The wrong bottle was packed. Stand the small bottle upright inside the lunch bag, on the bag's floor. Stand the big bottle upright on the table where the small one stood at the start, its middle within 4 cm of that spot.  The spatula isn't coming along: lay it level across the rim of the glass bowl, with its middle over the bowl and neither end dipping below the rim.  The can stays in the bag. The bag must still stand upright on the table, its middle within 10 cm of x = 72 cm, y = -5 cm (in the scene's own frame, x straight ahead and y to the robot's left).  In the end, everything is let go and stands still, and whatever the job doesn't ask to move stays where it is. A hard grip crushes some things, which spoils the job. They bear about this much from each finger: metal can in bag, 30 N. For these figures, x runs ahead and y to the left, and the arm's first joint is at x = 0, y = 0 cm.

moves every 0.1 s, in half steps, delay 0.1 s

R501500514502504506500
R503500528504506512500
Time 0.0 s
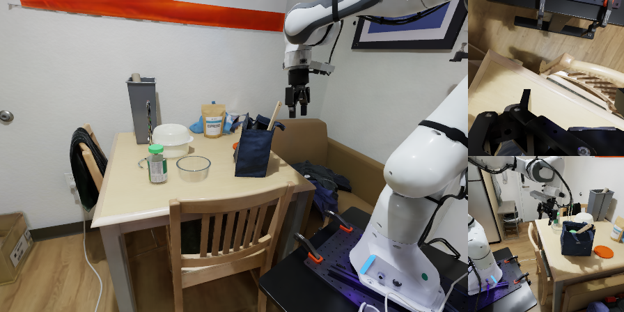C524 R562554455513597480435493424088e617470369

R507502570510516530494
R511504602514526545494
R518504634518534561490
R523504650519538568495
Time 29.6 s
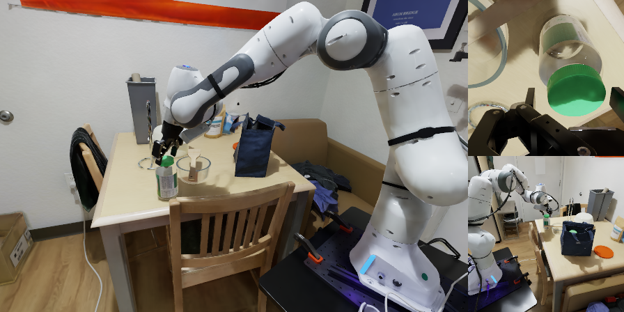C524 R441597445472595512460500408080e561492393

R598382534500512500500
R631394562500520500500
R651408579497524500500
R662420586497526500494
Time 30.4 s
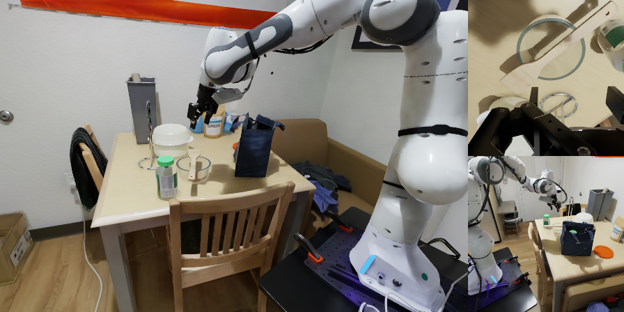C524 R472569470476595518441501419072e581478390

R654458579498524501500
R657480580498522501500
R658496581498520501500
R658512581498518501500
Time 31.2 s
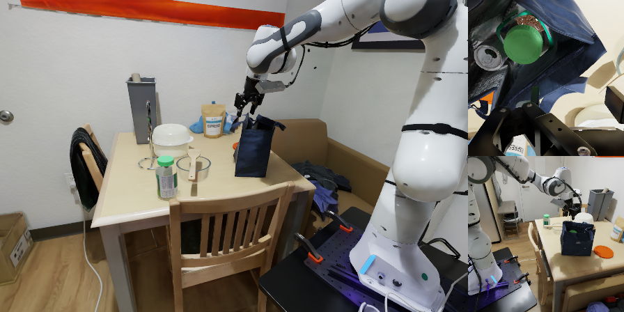C524 R518565501485596523422502438071e595474391

R567514533500506507500
R530508513502502509500
R508506501503498508500
R498504494502496506500
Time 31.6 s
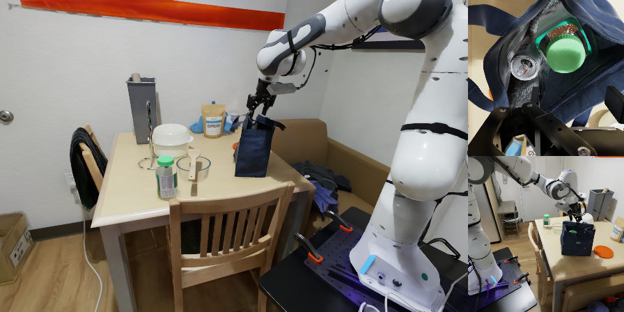C524 R530567507486596523418502443071e597474393

R496504491502496506500
R496502491502496506500
R496502491502496506500
R496502491502496506500
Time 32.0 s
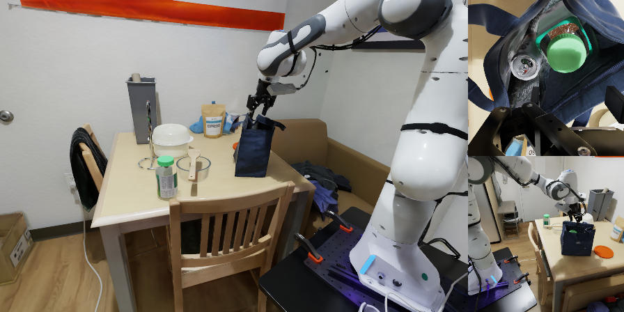C524 R530568508486596523418502443071e597474393

R498500491
R500496493
R501494494
R503496498
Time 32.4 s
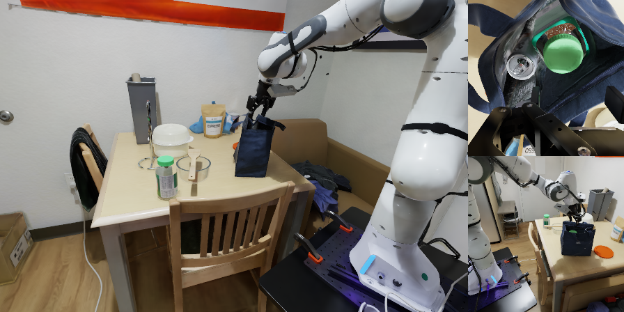C524 R529568507483596524419501441071e598474392

hold
hold
hold
hold
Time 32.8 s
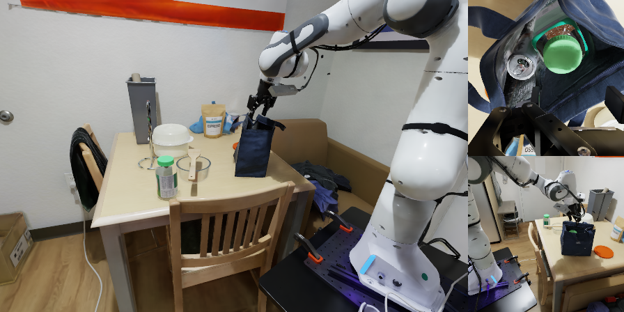C524 R530567506483596524419500441071e598474392

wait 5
R498532504
R498562504
R500584503
R501578504
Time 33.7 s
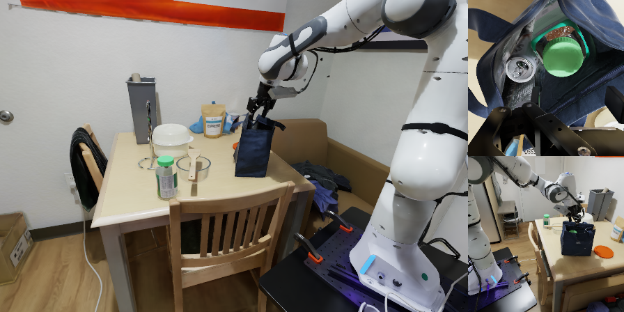C524 R529571506482595524419500441071e598474392

R501570504
R498556504
R500548503
R500540503
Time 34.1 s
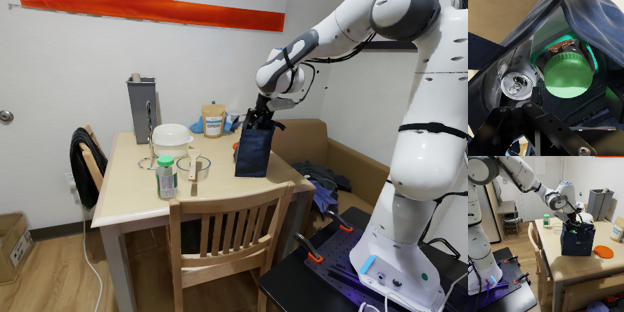C524 R530582506483596524419500442071e594476396

R500534503
R498528501
R498524501
R498522501
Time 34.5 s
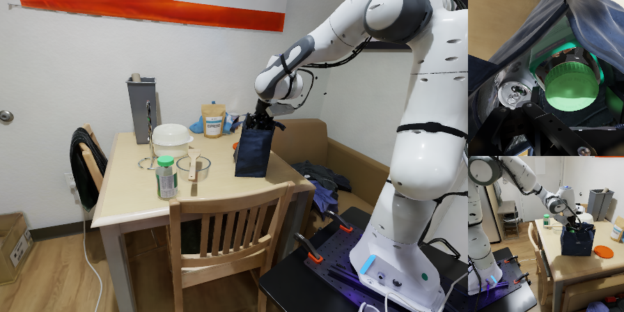C524 R530587507483596524419500442071e592477397

R498520501
R498520501
R498516501
R498510501
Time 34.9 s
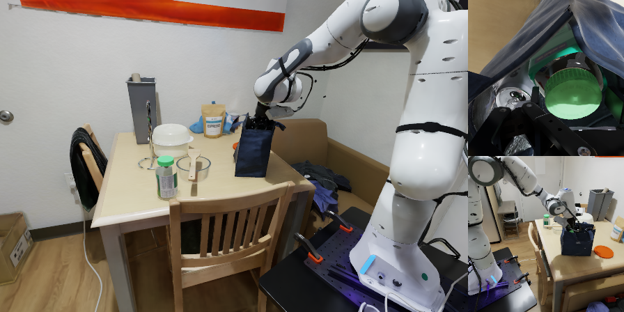C524 R530590507483596524419500442071e591477398

R498506501
hold
hold
hold
R498502501499500498460
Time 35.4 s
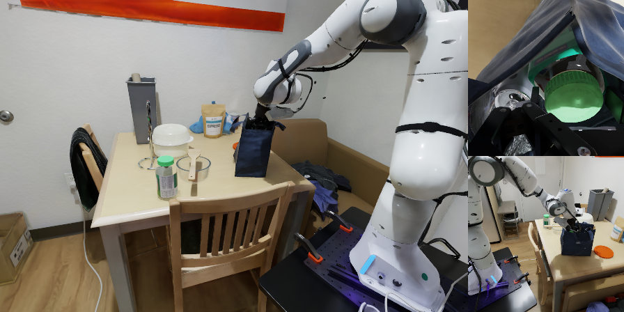C524 R530591507483596524419500441071e591478399

R498502501499500498460
R500500503499500498460
R500500503500500500460
R500500503500500500460
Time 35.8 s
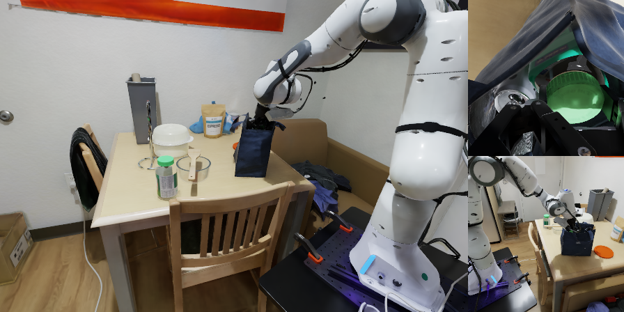C524 R530591507483596524419500441058e591478399

R498500501500500500460
R498500501500500500460
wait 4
R501492502
R503486500
R506466501
R511444502500498500490
R514410502500482500490
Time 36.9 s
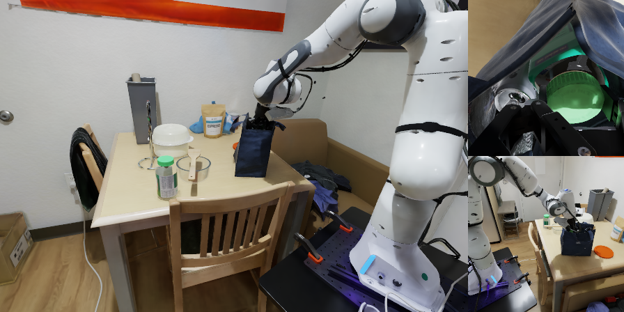C524 R529591507483596524419500441058e591478399

R518382501500468500490
R522356499500454500490
R521342494498446501490
R517328492498454501490
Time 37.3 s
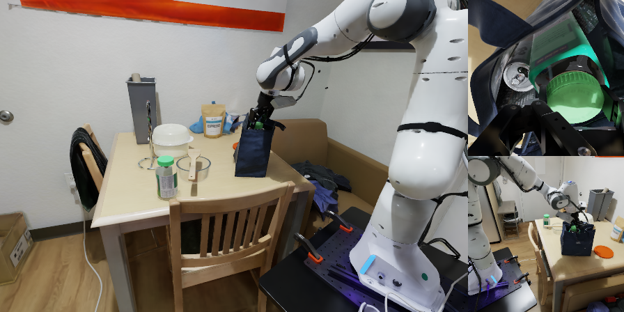C524 R531577509480596521429501429058e595476396

R511318492498464501490
R507306490498478501490
R504300489498488501490
R504298492
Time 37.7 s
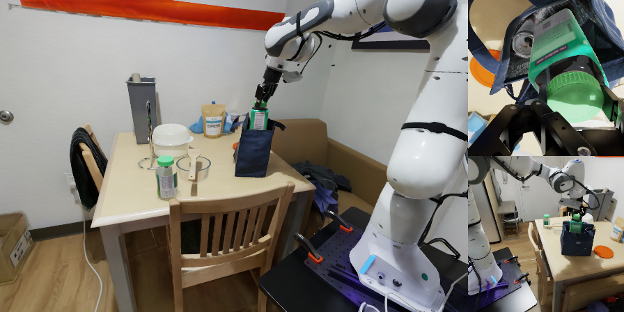C524 R532552509476596517443500418058e600473392

R506300495
R482332489
R454366482502500496490
R404422465
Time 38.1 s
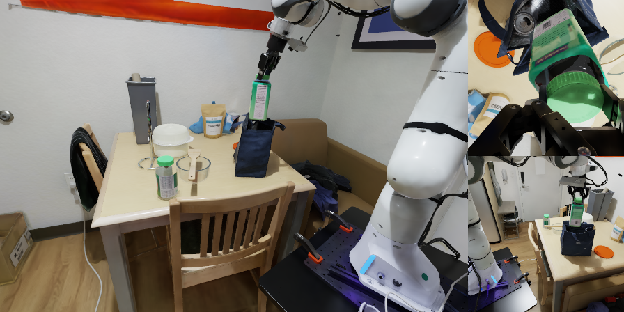C524 R530524507473595515446498416058e602473390

R365466456501500494490
R339498448500500493490
R330510447501500492490
R333518450501502492490
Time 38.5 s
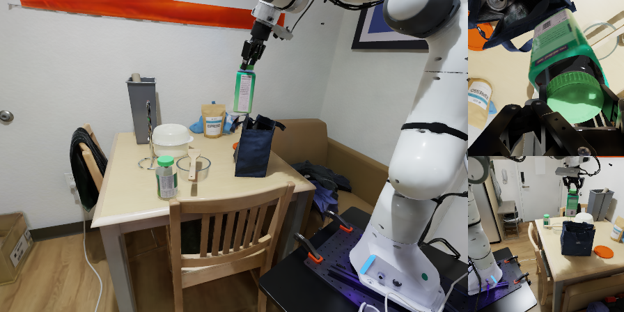C524 R513517500472595514449497414058e597474391

R338520454502502493490
R343530457504504495490
R343540460506504495490
R341550461506506495490
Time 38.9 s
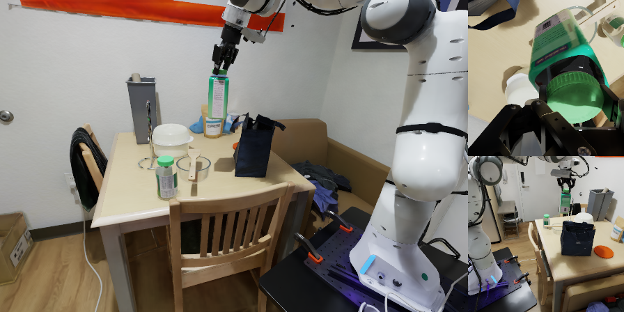C524 R484524487473596510453496412058e585479396

R340558463508506497490
R337562462508506497490
R335564463509506498490
R334562465509504498490
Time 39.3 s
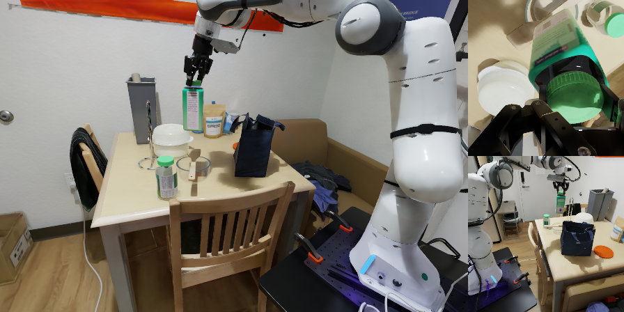C524 R463533479474596509454496411058e574485399

R331560464509504498490
R339566468509504498490
R351572471509506498490
R395552486509506498490
